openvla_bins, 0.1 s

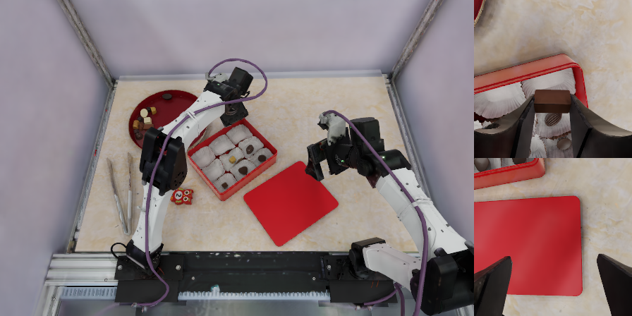R 241 13 891, -44 -12 89, 84 -41 36, 88. L -10 -135 1053, -4 -4 100, 89 -46 1, 35. Camera 959, -3 -49 -87

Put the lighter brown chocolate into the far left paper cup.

128 128 128 128 128 128 254 130 129 129 128 129 127 79
